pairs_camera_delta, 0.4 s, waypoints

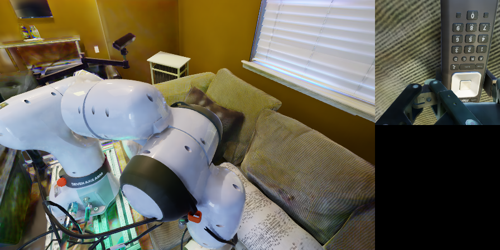R 95 632 637, -1 80 60, -100 -4 4, 53. Camera 919, 0 -81 -59

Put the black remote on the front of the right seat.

position x=-1 y=+8 z=+2 rotation rx=+0.0 ry=-0.5 rz=-0.4 grip=+35
